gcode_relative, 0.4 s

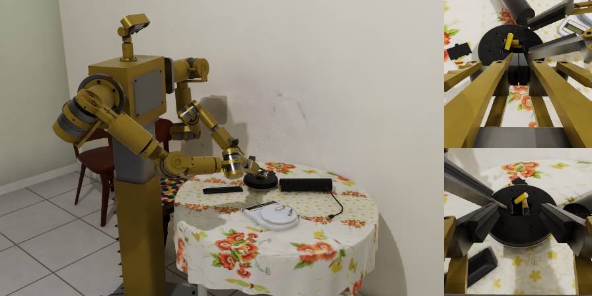R 451 196 64, 7 83 -56, 99 -11 -4, 63. L 393 229 75, 71 -11 -69, -7 -99 8, 1. Camera 929 -1620 875, -32 88 -34, 94 34 0

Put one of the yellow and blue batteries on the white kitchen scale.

T1 G91 G1 X2.3 Y10.5 Z9.8 A0.4 B11.8 C-9.8 S53.5
T2 G91 G1 X0.0 Y0.0 Z0.0 A0.0 B0.0 C0.0 S0.0
